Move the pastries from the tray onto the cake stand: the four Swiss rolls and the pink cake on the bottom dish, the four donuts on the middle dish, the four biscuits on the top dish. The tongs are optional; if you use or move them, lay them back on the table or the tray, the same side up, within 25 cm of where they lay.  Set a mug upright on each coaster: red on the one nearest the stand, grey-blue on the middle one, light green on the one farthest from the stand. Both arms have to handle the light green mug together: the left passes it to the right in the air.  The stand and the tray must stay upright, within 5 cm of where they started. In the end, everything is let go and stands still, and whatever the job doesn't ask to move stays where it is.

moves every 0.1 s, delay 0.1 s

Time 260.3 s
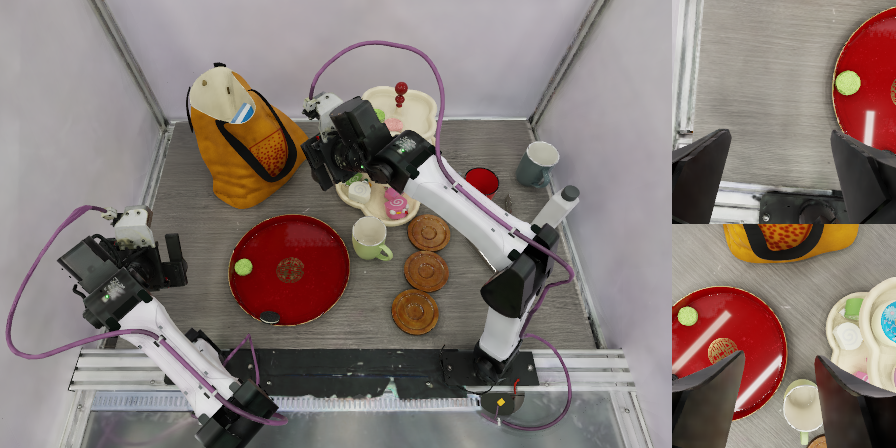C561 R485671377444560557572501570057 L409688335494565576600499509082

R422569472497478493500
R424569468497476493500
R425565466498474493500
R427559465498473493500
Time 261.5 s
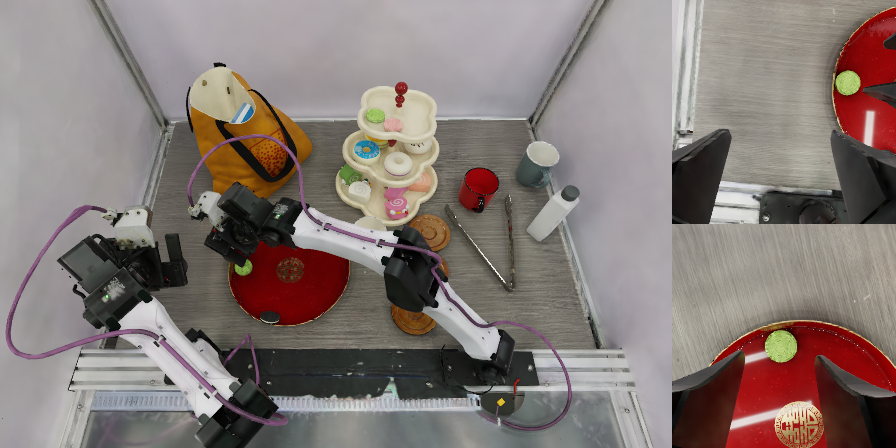C561 R435711354429567521529500596057 L409688335494565576600499509082

R501534496499498495500
R500527497499498496500
R498522498500498497500
R498522498500498497500
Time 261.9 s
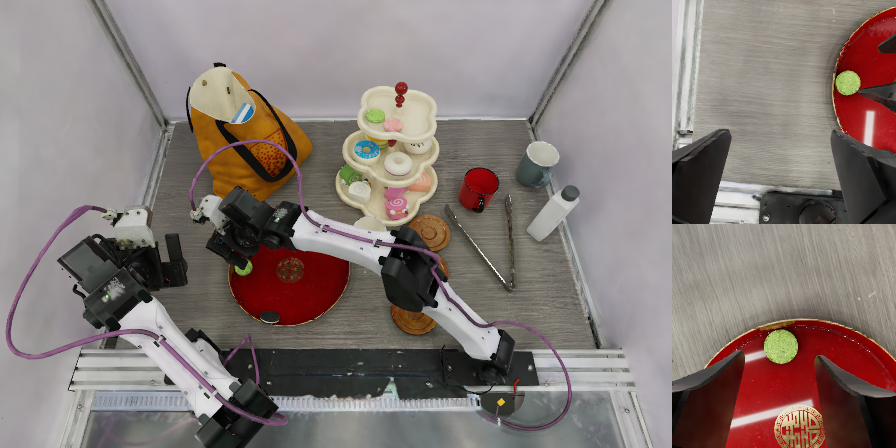C561 R435714354430568521529500596057 L409688335494565576600499509082

R499522497500498496500
R500522497500498496500
R501522497499498496500
R501516497499498497500
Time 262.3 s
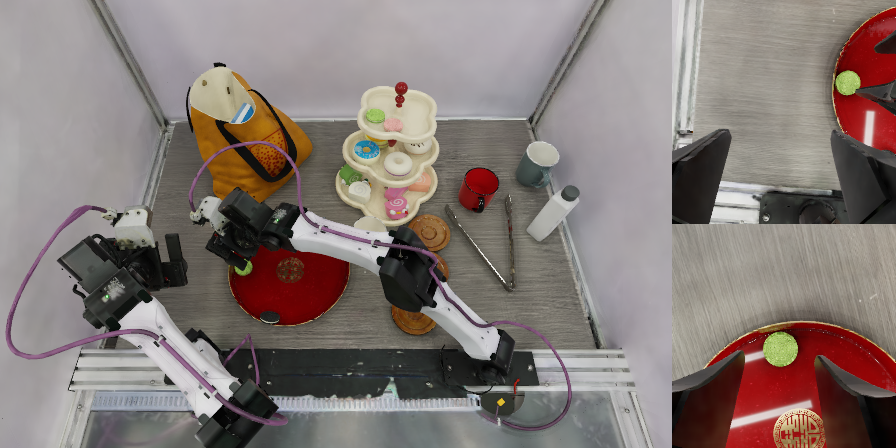C561 R435718354431569520528500596057 L409688335494565576600499509082

R500507498
hold
R499495499
R499495499
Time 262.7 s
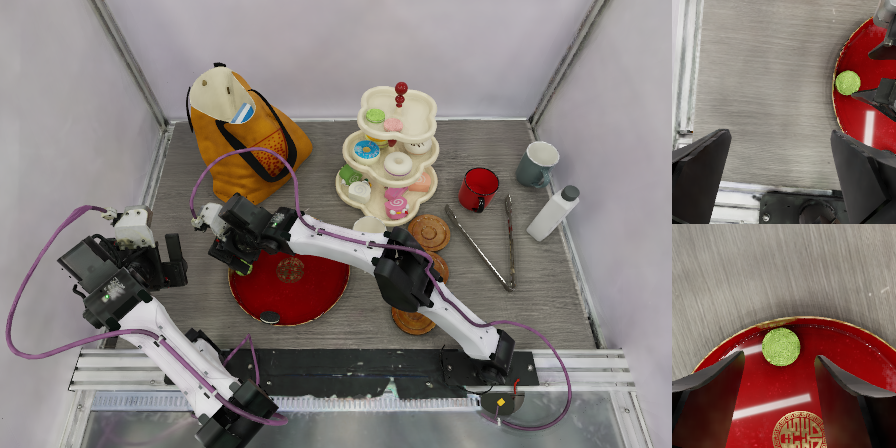C561 R435721354432571520527500596057 L409688335494565576600499509082

R499495500
R499495500
R500495500
R500495500
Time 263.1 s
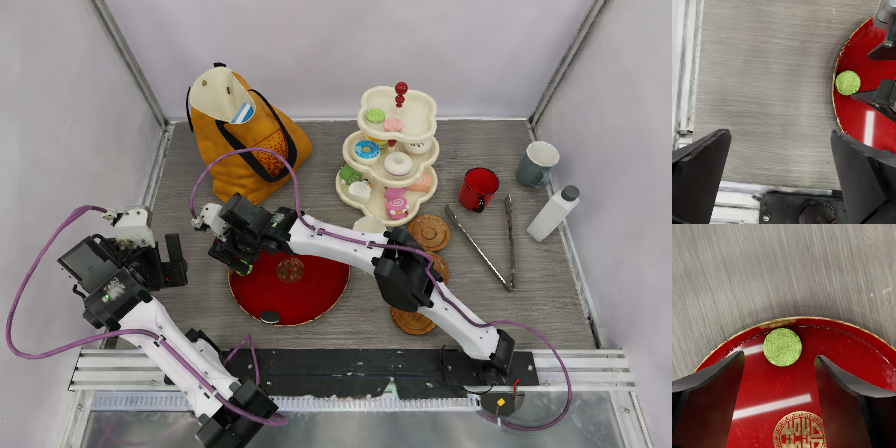C561 R435721353432571519527500596057 L409688335494565576600499509082

R500495501
R500495501
R500495501
R499504501
R497513502
R497521502
R498528502501501501500
R498533502
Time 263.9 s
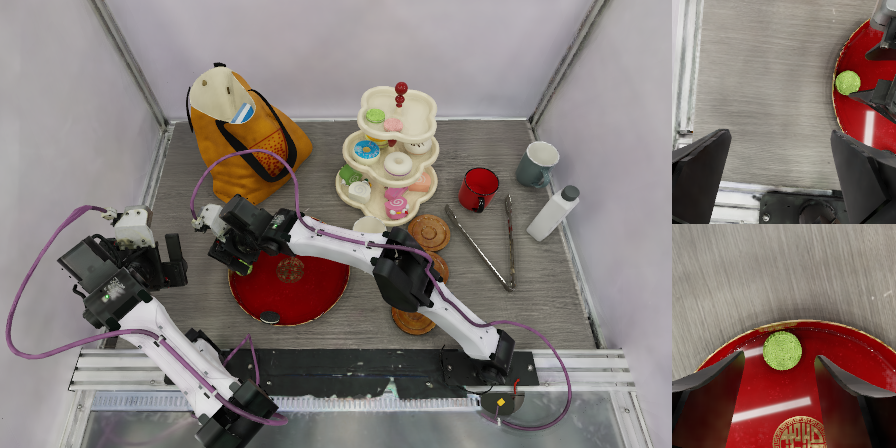C561 R435723354431570519527500596057 L409688335494565576600499509082

R498535502
R497531503
R498533502500501499500
R501531501
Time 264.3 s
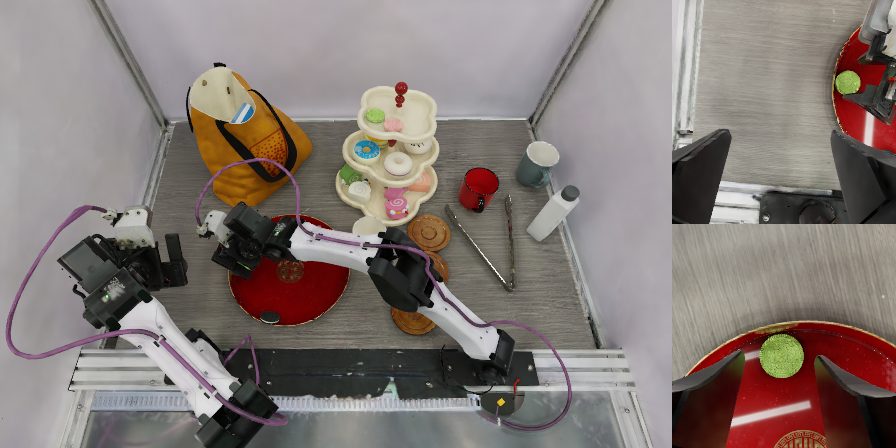C561 R434729354430568520527500596057 L409688335494565576600499509082

R502526501499501497500
R503521500
R502517500
R503516500
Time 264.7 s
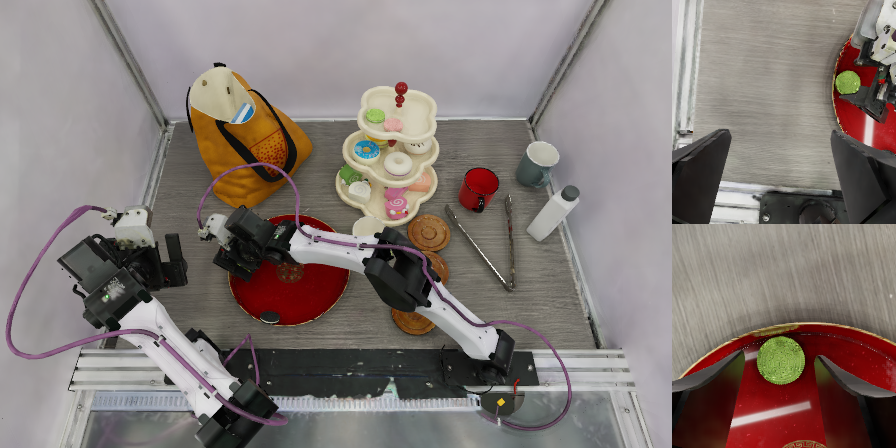C561 R434731354430569520527500596057 L409688335494565576600499509082

R503516500
R503513500
R502508500
R501501501
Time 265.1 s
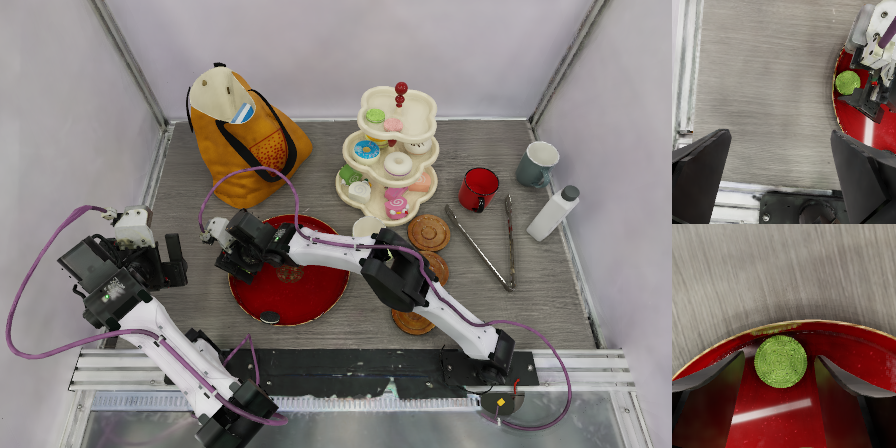C561 R435736353432571519527500596057 L409688335494565576600499509082

R500497501
R500496501
R500497501
R500497501
R499496501
R499497500
R499497500
R499497500
R499496500
R499497500500500501463
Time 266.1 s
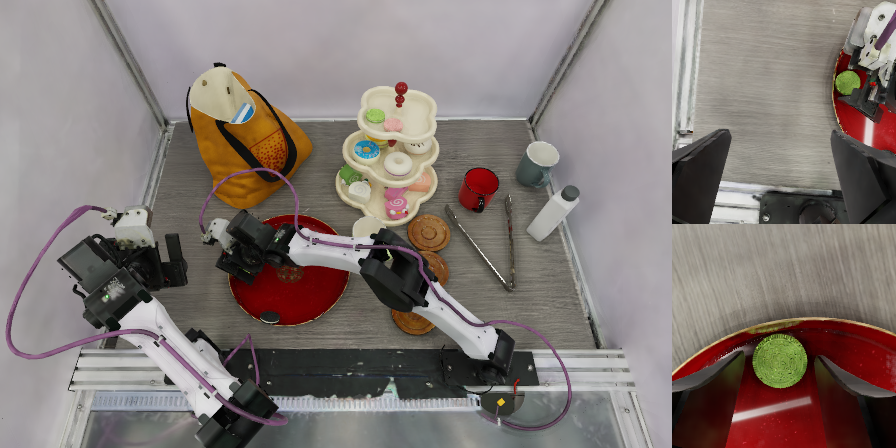C561 R435736354432571519527500596057 L409688335494565576600499509082

R499496500500500501463
R500497500500500501473
R500497500500499500479
R500497500500500500479
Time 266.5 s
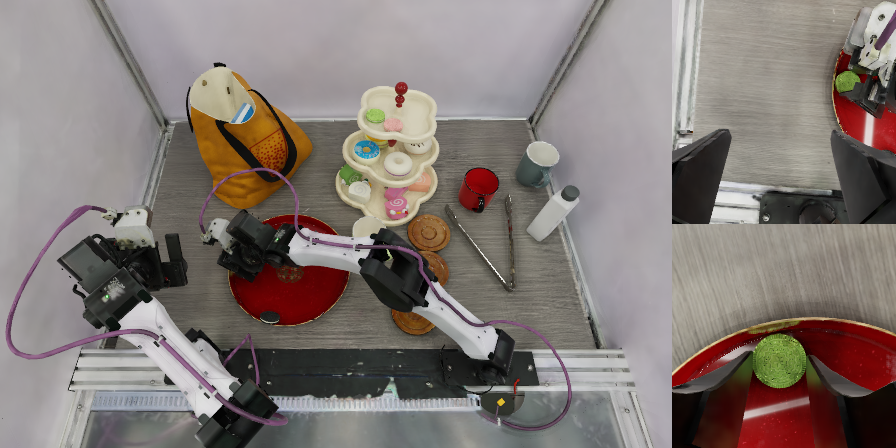C561 R435737353432571519527500596042 L409688335494565576600499509082

R500497500500500500479
R501488499
R502480499
R507467497499500497490
R511454495498500495490
R515436499499501497490
R518424503501502501490
R529416514504505508490
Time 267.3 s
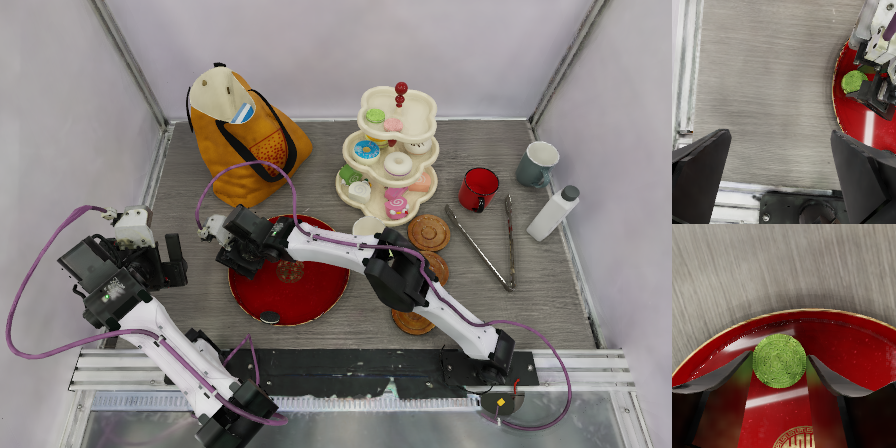C561 R438728352436574518527501596042 L409688335494565576600499509082

R537412526506509515490
R559423531505511513490
R573435535504513510490
R581446533502514506490
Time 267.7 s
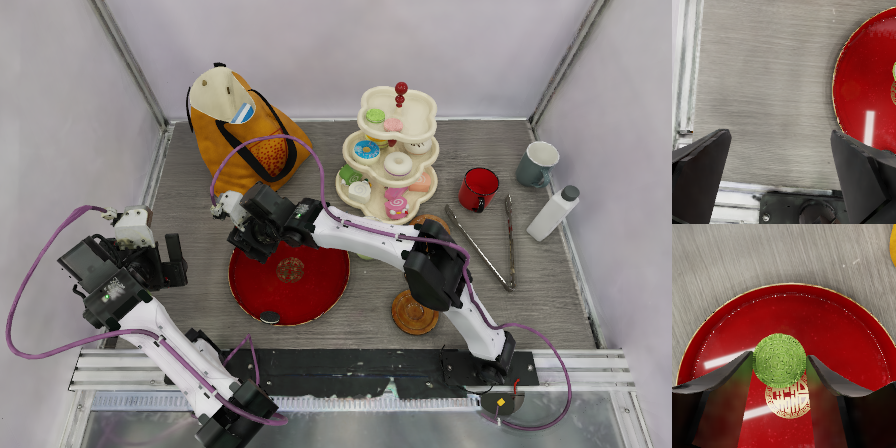C561 R453706358431568526535499594042 L409688335494565576600499509082

R583455526500514503490
R582457523499514501490
R583460520497515499490
R583460521496518498490
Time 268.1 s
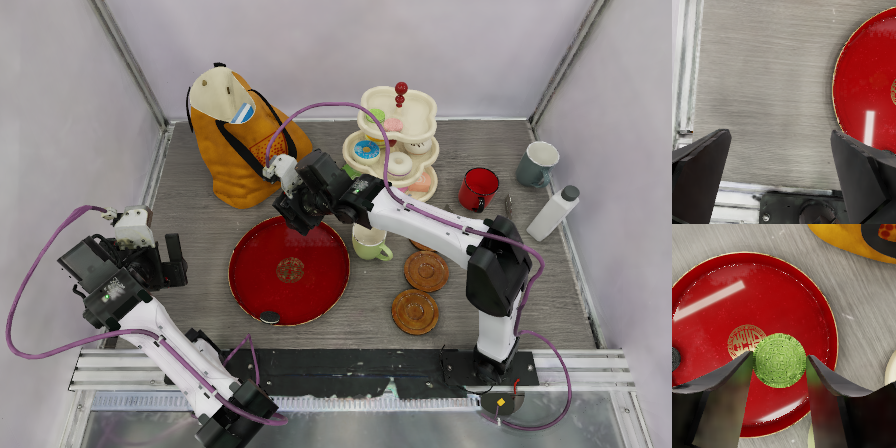C561 R478691368434564539550498587042 L409688335494565576600499509082

R584463521494520497490
R584464521492524495490
R583462523491527494490
R577455529493527495490
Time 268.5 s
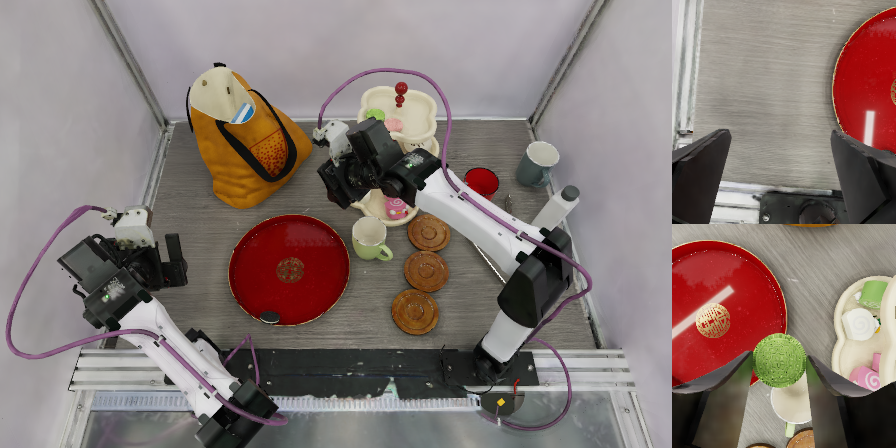C561 R501679377445567550568500574042 L409688335494565576600499509082

R573453531495525496490
R567463537496520498490
R560478544495516498490
R555495555496511499490
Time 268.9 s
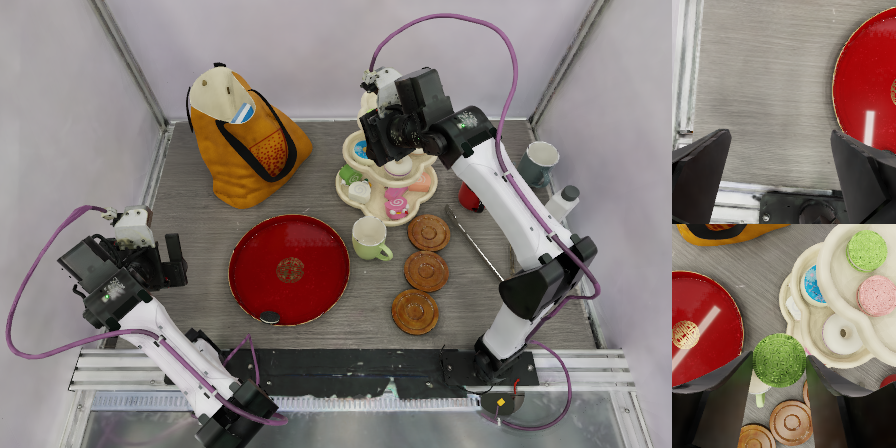C561 R522659390458563565583499555042 L409688335494565576600499509082

R551502562498507500490
R548509558499504500490
R546509554499503500490
R535510545500502500490
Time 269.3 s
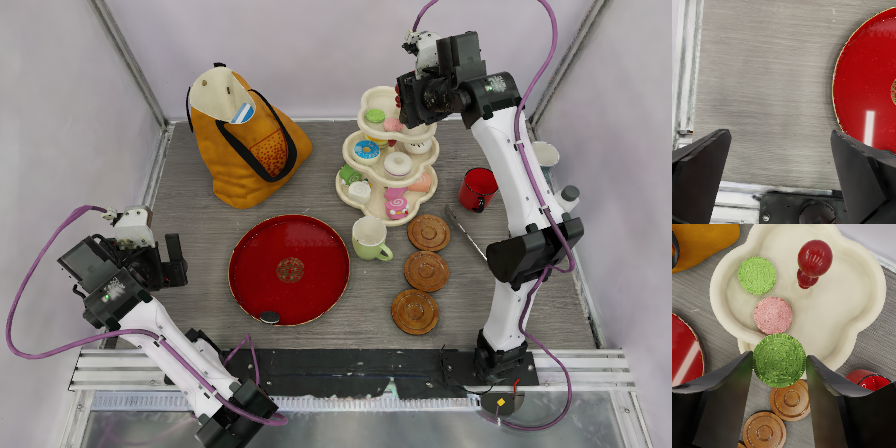C561 R540659410466563570590500544042 L409688335494565576600499509082

R526511540501502500490
R510519533501500500490
R500522531503500501490
R493523527503498501490
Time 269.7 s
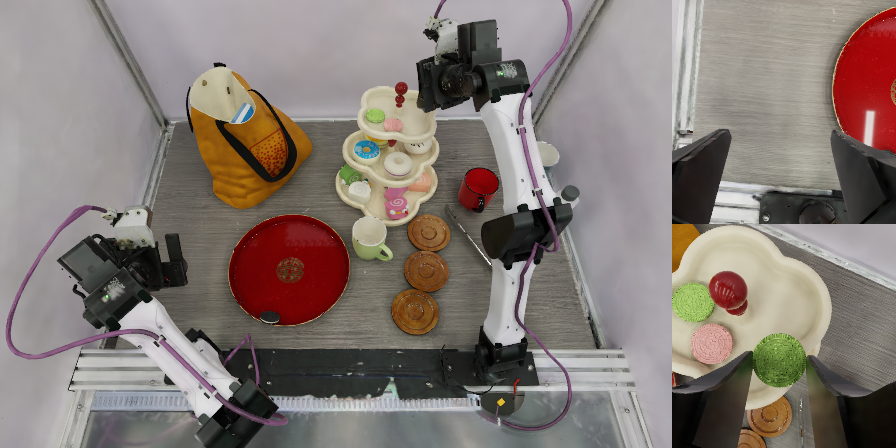C561 R547663421469562572592500539042 L409688335494565576600499509082

R492525524503498501490
R494525516501498501490
R494527511499498500490
R495518506
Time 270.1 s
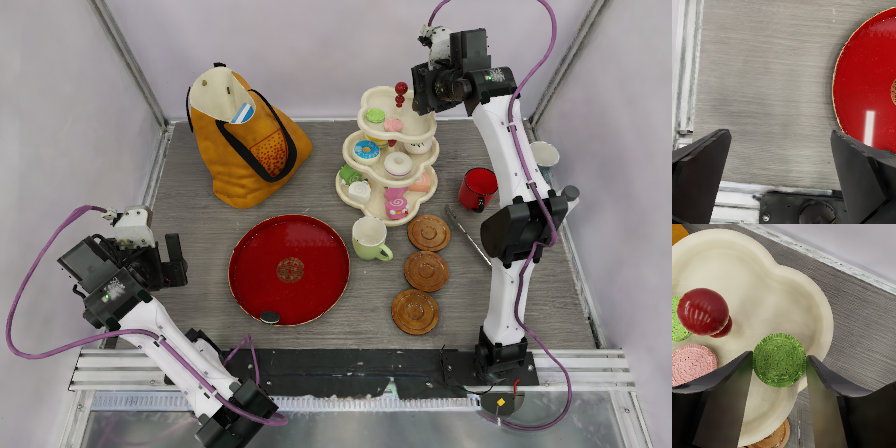C561 R546672425469563571592500539043 L409688335494565576600499509082

R496505504
R497503501
R497502501
R497502501
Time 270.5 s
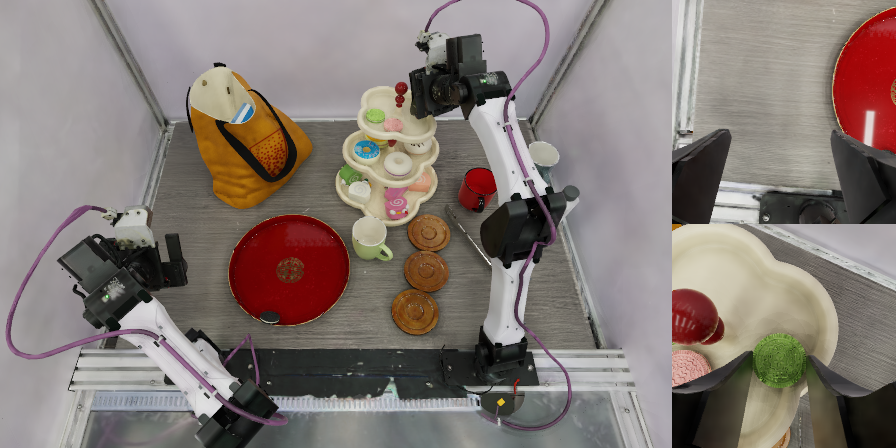C561 R545673426469563572592500540042 L409688335494565576600499509082

R497501501
R498500501
R498499501
R498499500
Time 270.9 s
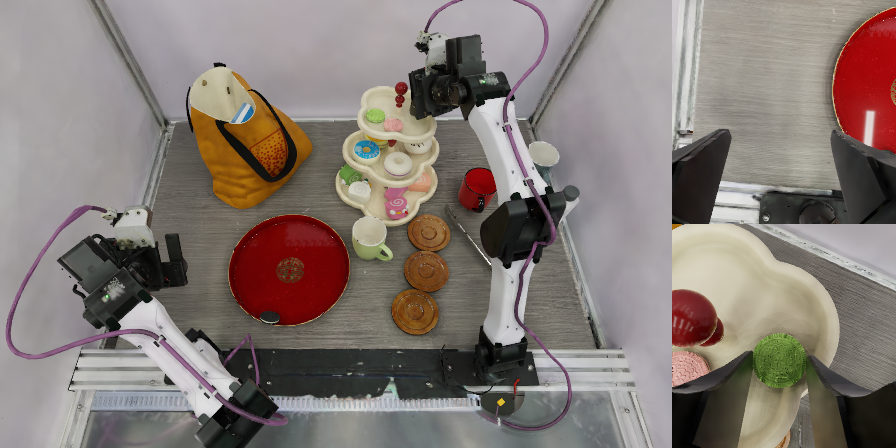C561 R545674426469562572592500540042 L409688335494565576600499509082

hold
hold
hold
hold
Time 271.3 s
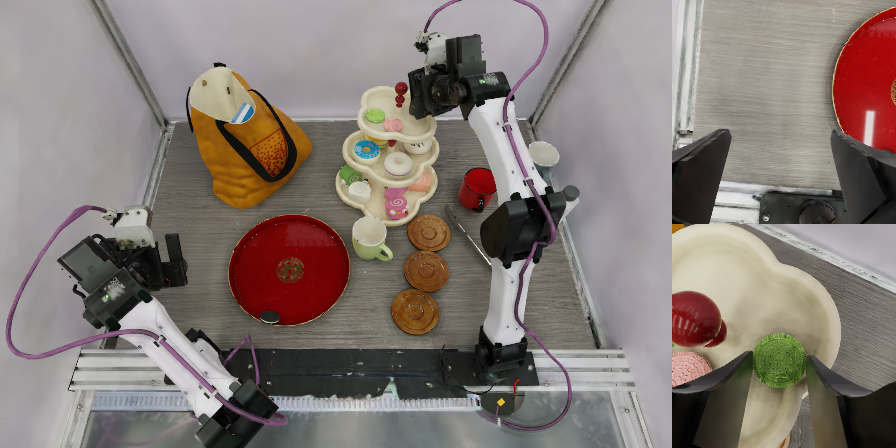C561 R545674426468562571591500541042 L409688335494565576600499509082

hold
R500500500500500500516 L500499500500500501477
R500500500500500500516 L500499500500500501477
R500501500500500500514 L509504497497500500483
L517509493493501500500
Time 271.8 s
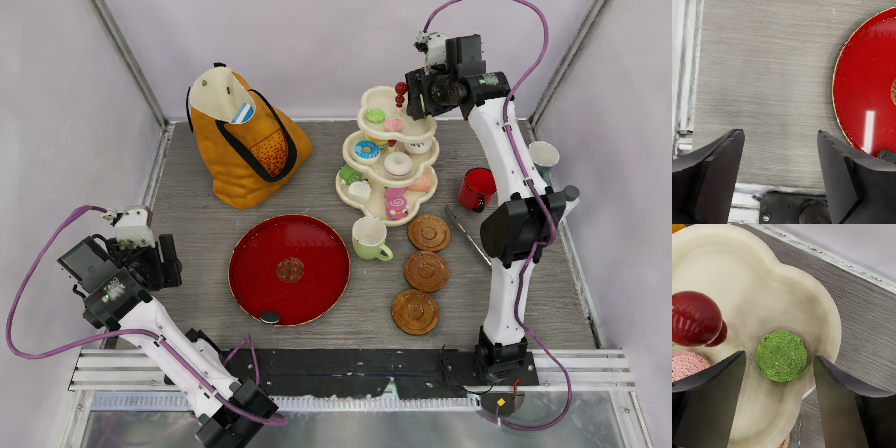C561 R545674426468562571591500541057 L409688335494565576600499509059

R501499499 L524512491490501499500
R501498497 L525516487488499498500
R502491493499500500500 L521519486487495498500
R504485489498500499500 L517519485487492499500
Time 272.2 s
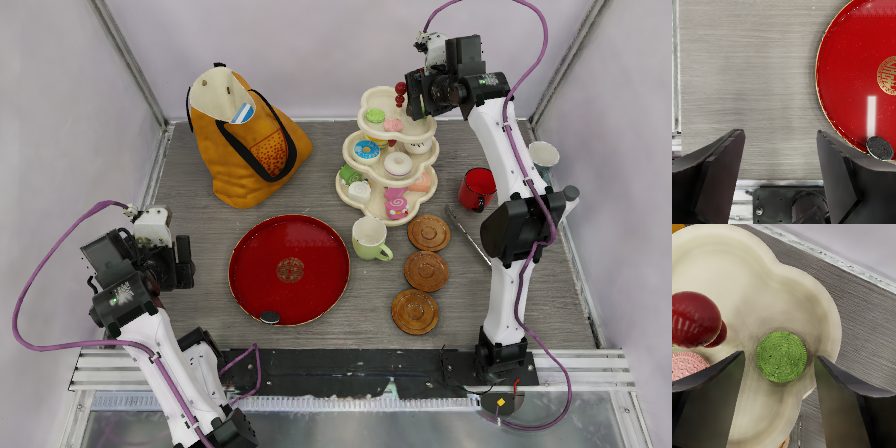C561 R544674427468562571591500541057 L419690334500570572600500500059

R509477476495500499500 L515518486489491500500
R513469465493499499500 L513516488490491500500
R516468471499502500500 L513515489491492500500
R519468480506506502500 L513514491491493501500
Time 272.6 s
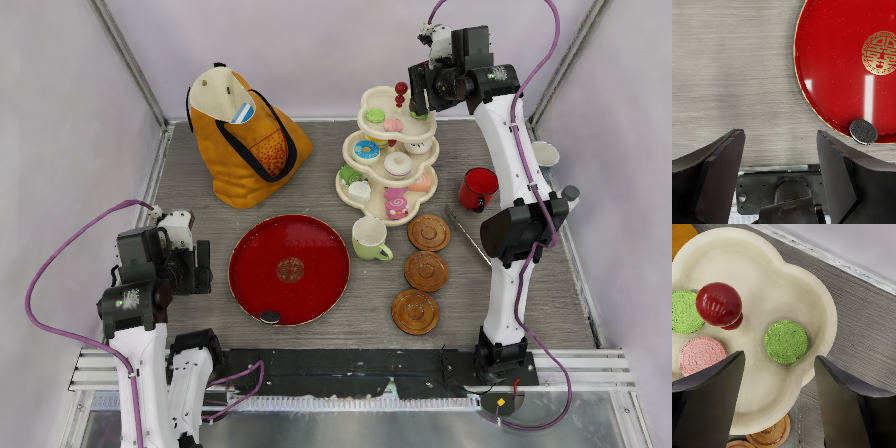C561 R545664421467562571591500542057 L427693331503576565600499497059

R524477478508510502500 L515515491491494501500
R530475475510513503500 L517516492491495502500
R536477466511517503500 L519518493490496502500
R540482460510519503500 L522517493490497502500
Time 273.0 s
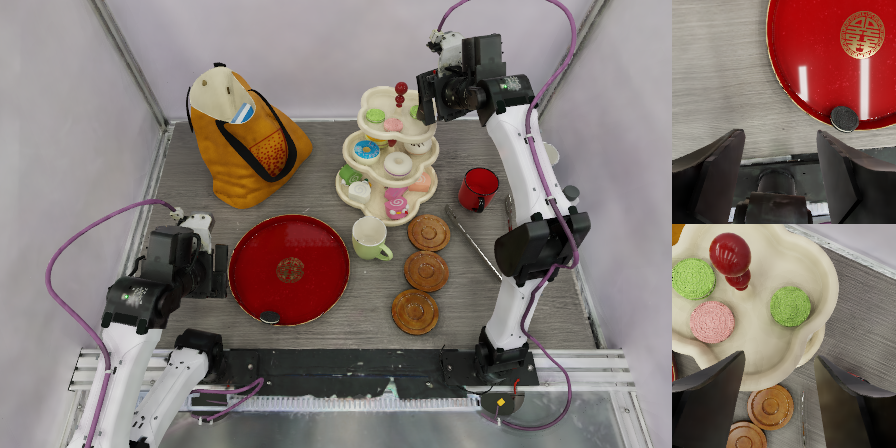C561 R550663411470560574592500538057 L436696329507580559600498490059

R543496450507521503500 L528518493489497502500
R546504444505522502500 L534519492488499501500
R547515436502523502500 L545523491487502500500
R548522431500523501500 L552525491487504499500
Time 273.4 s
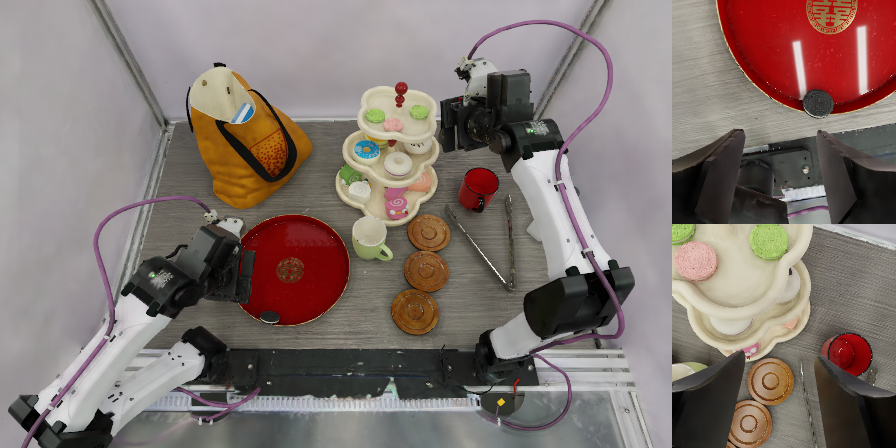C561 R561666391481558579597499524057 L448701326511588546598497482059

R546528427499522501500 L548530498493506498500
R545532426498522501500 L542534505498507497500
R541535428498520501500 L518534502499505501500
R538538430496518500500 L500529496498504504500
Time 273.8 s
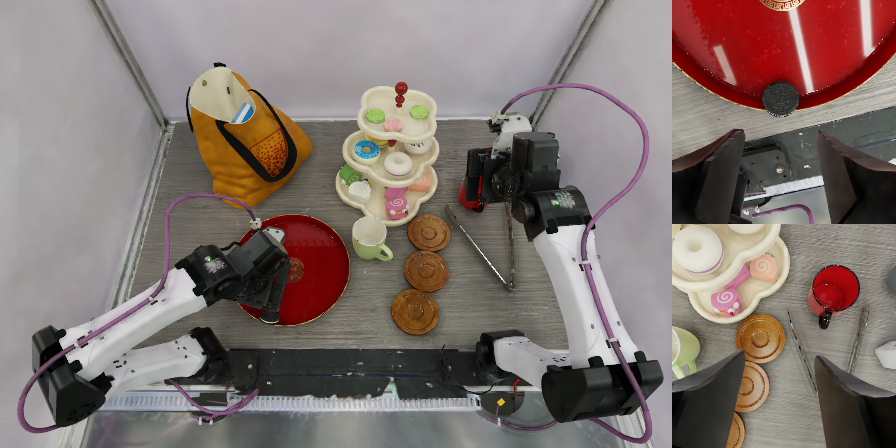C561 R572674367494556582600499508057 L460712324512592536596497474059

R532537439495514500500 L495518495499503504500
R526535448494512500500 L494511496499502503500
R520526465495510501500 L497505499
R516520478496508501500 L498503500
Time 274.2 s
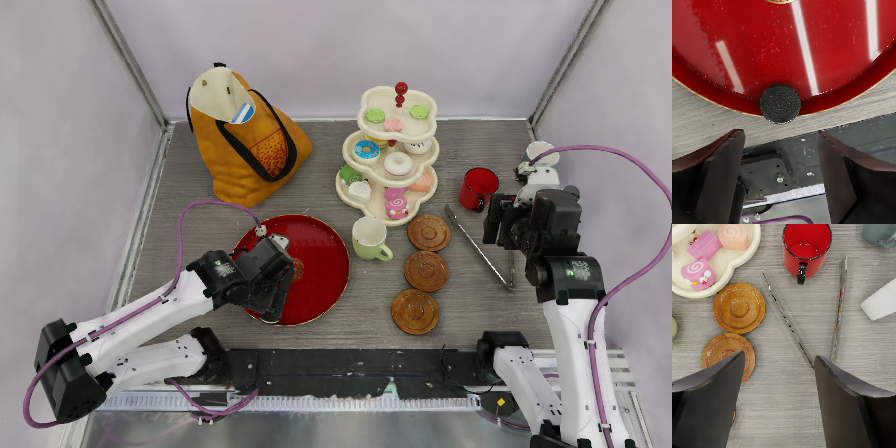C561 R581681350504554584600499496057 L459716323511593534596498473059

R510514489496505501500 L498503500
R506511494496503501500 L497503499
R503511497495502500500 L497503499
R503510497495502500500 L497502499
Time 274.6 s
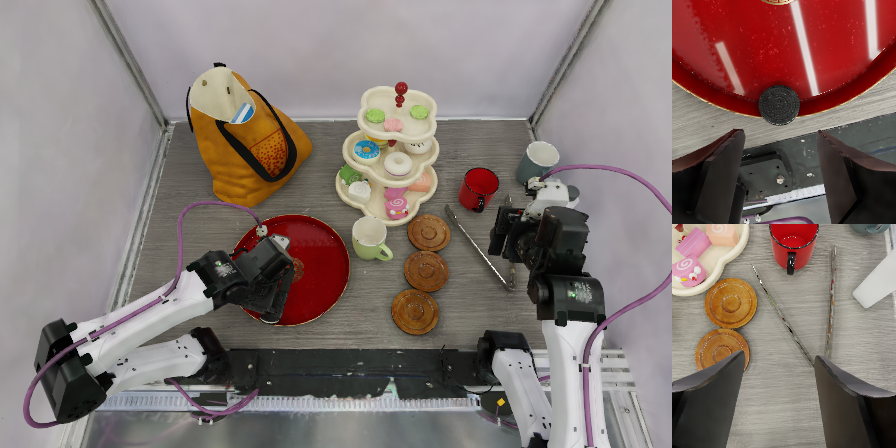C561 R582682347506553585600500493057 L459717323511593534596499472059

R504509497495502500500
R505509498495503500500
R504508498495502500500
R503507498496502500500
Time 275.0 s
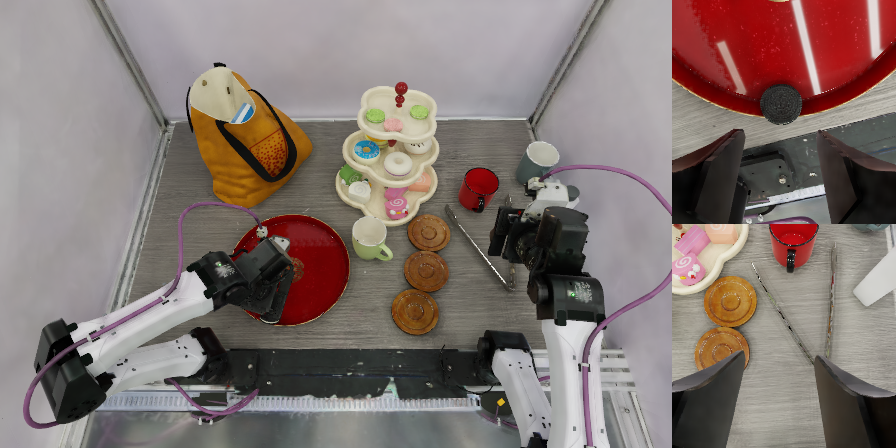C561 R582683347506554584600500492057 L459717323511593534596499471059

R502505498497501500500
R501502499
hold
hold
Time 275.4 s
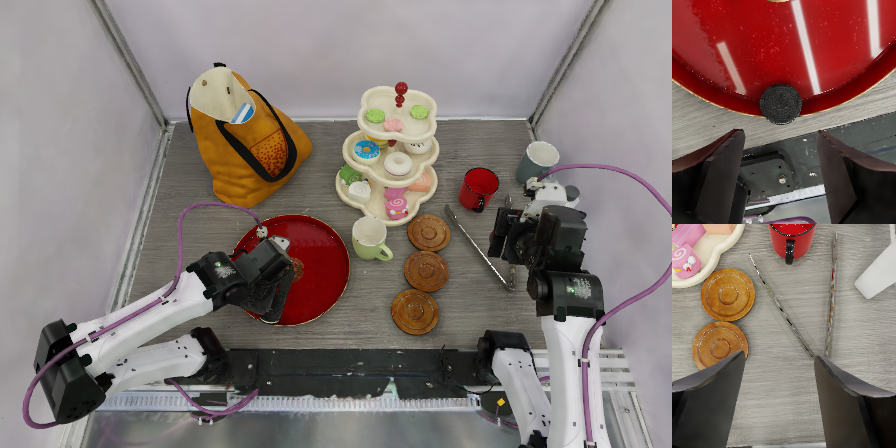C561 R583684346507557582600500492057 L459717323511593534596499471059

hold
L501508504
L503516507
L503522507
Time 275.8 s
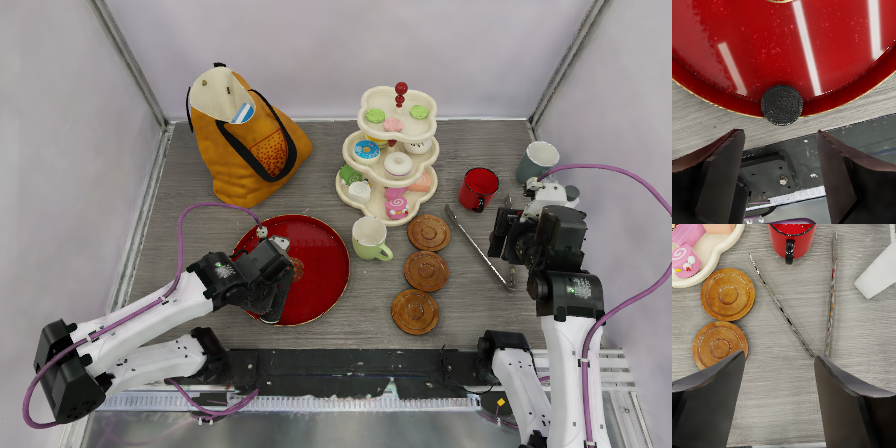C561 R583684346507557582600500492057 L459719323511593534596500471059

L504523507501499499500
L505522507
L505521508502499497500
L506521509502499497500
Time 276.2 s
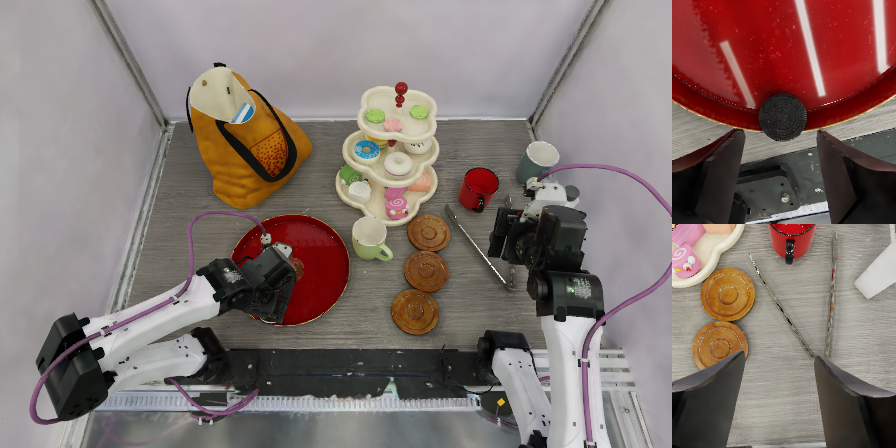C561 R583684346507557582600500492057 L459726323510594534595500470059

L506521509502499497500
L503517503501499498500
L500513498501499499500
L500507498
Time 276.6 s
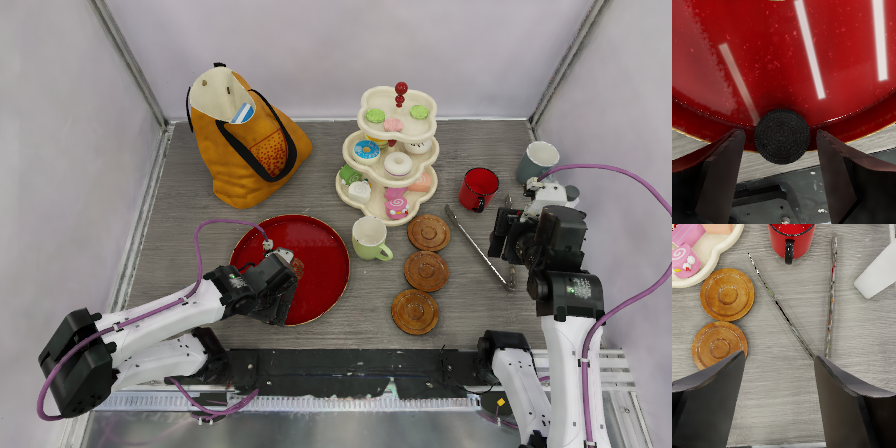C561 R583684346507557582600500491057 L458733323510593534595501470059

L501503500
L503499502
L504499502501498498500
L503499502
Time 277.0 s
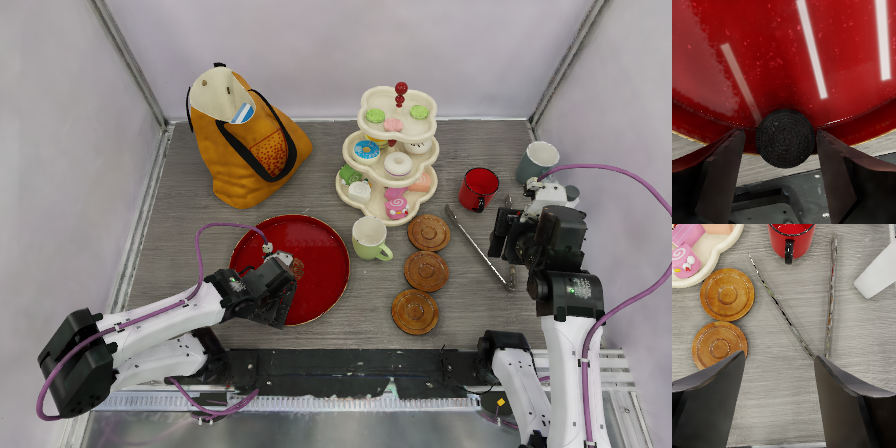C561 R583684346507557582600500491057 L458734322510593534595501469059

L503499502
L502499501
hold
hold
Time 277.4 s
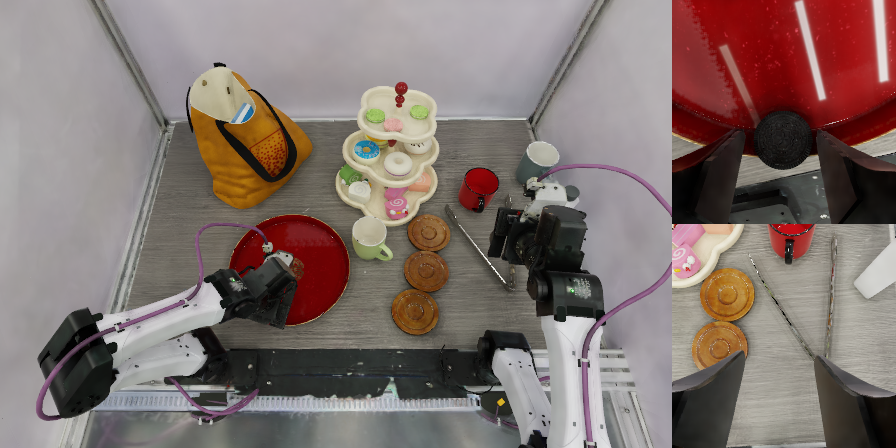C561 R583684346507557582600500491057 L458733323510593535596500471059

hold
L500499501500499500464
L500499501500500500464
L500498501500500500474
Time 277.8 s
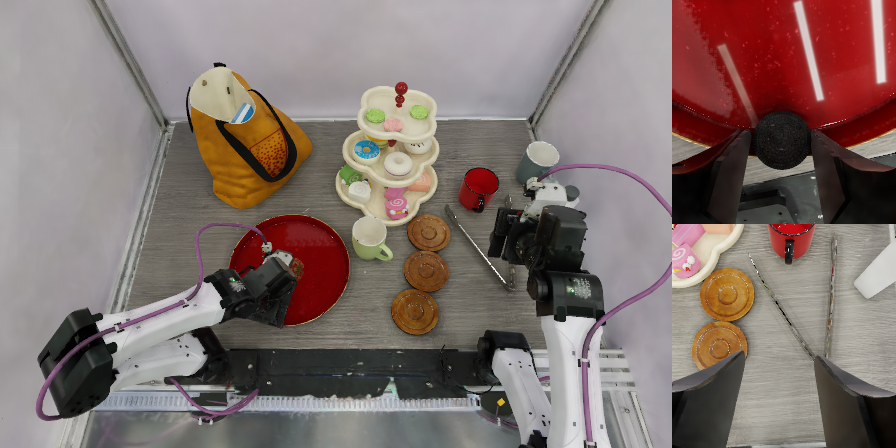C561 R583684346507557582600500491057 L458733323511593535596500471048

L499498501500500500480
L499498501500500500480
L499498501500500500480
L498487499499500501490
L496477497498500502490
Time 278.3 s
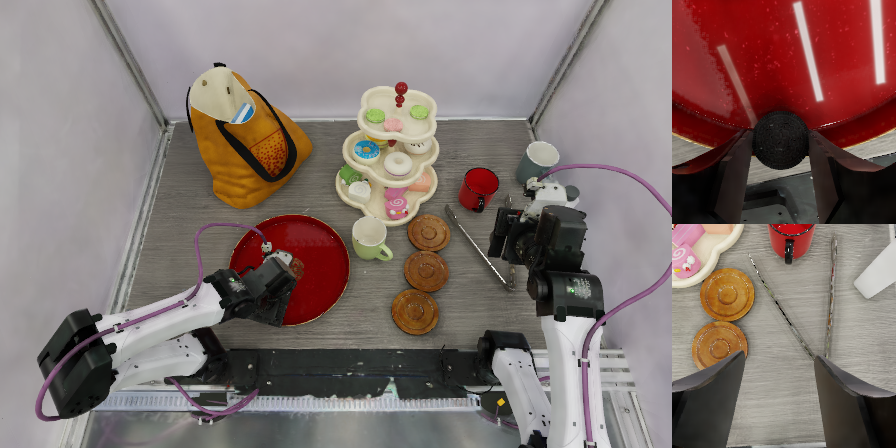C561 R583684346507557582600500491057 L458733322511593535596500471045

L491457494496500504490
L487443491495501506490
L498440503501501504490
L510444516506501502490
